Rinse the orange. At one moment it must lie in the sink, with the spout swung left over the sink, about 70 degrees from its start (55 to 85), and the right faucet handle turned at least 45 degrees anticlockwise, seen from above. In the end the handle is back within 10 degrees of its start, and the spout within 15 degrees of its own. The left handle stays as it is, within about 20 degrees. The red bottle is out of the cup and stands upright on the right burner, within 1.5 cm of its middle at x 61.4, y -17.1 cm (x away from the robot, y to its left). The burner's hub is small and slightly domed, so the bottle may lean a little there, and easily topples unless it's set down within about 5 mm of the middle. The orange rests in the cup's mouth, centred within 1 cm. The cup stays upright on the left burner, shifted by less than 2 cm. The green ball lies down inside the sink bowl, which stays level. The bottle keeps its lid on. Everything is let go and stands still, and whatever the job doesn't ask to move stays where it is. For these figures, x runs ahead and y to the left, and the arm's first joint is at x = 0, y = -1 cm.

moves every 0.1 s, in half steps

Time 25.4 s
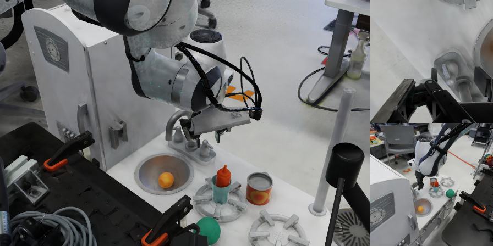C537 R520681469504598518404509474052e476538384

R528566520496498494500
R527538514496500496500
R517520511
R509514507
R504512504
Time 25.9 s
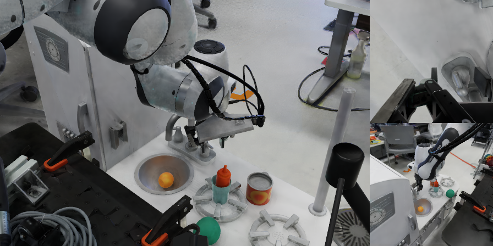C537 R523686471506598518404510474052e475547384

R502514502
R502512504
R502510502
R502506502
hold
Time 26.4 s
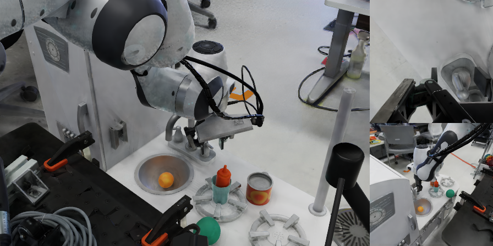C537 R523688471506598516404511473052e474550385

hold
R502496498
R500496498
hold
R498498498
R498498498
R498498498
R498498498
